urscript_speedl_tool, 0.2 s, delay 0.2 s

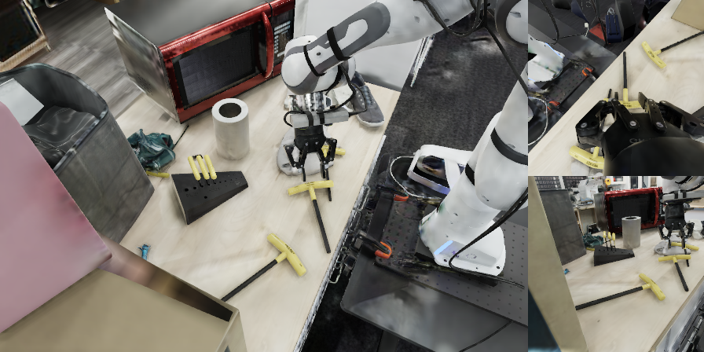R 134 752 591, 13 78 -61, -98 3 -18, 45. Camera 824, 0 79 62, 100 0 0

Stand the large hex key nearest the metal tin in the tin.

speedl(in_tool([-0.025, 0.005, 0.058, -0.01, -0.01, 0.02]), a=5)
rq_move(118)
